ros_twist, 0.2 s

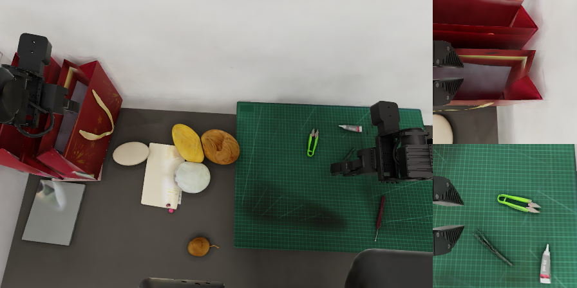R 330 -127 83, 8 18 -98, 5 -98 -17, 30. L 428 592 190, 30 19 -93, -3 -98 -21, 15. Camera 131 207 856, 32 1 -95, 5 -100 1

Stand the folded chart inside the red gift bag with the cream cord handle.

right_twist: {linear: {x: 0.000, y: 0.000, z: 0.000}, angular: {x: 0.00, y: 0.00, z: 0.00}}
right_gripper: {position: 0.030}
left_twist: {linear: {x: 0.003, y: 0.000, z: 0.014}, angular: {x: 0.00, y: 0.00, z: 0.00}}
left_gripper: {position: 0.015}
